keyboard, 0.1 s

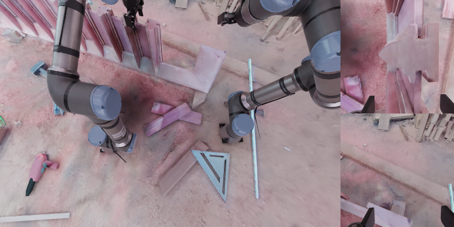R 245 490 549, 0 80 60, 100 -2 1, 88. L -168 625 703, 4 100 8, 34 -9 94, 88. Camera 1112, -1 94 33, 100 1 0

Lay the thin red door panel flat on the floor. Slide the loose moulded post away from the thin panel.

L> r1
